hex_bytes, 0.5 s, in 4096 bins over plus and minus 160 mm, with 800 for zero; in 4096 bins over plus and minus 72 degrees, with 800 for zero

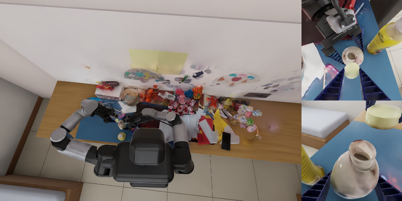R -279 1192 193, -89 38 -26, -30 -4 95, 74. L -304 1087 218, 50 83 -24, -33 -7 -94, 31. Camera 1244, -1 94 34, 100 1 0

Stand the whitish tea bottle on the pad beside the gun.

7FB8017FE8028057FD0007F78037F67FF7FB7FDC52
